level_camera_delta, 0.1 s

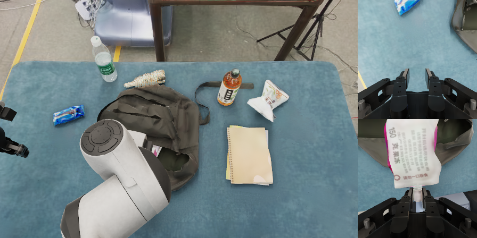R -123 681 81, 0 99 -11, 98 -2 -19, 16. L -465 664 177, -1 100 0, 97 1 -26, 30. Camera 876, 0 92 39, 100 0 0

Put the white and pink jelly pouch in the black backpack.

R448512521500506502484 L500499500500500500501
